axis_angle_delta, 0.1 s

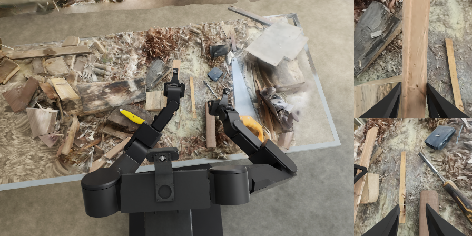R 411 -229 114, 66 31 -68, 1 -92 -40, 38. L 516 -44 92, 54 -2 -84, -12 -99 -5, 36. Camera -18 -45 1292, 29 0 -96, -5 -100 -1

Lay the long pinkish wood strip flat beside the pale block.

right position: 0.0 0.0 0.0; gripper: 3.8
left position: -1.7 -1.4 -0.8; rotation: 0.95 -0.16 0.27 1.5; gripper: 0.0
